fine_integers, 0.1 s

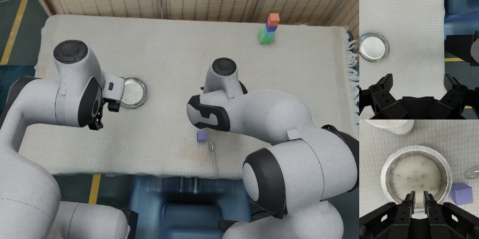R 462 -90 78, 0 0 -100, -100 9 0, 16. L 329 256 292, -2 2 -100, -100 1 2, 85. Camera 14 2 1152, 35 2 -94, 11 -99 2
46191,-8965,7776,-21229,23151,98,1578,32857,25634,29157,-22085,22325,412,8492

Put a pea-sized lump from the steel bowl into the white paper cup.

45696,-9413,6740,-21250,23142,78,1599,32856,25634,29156,-22086,22325,412,8491
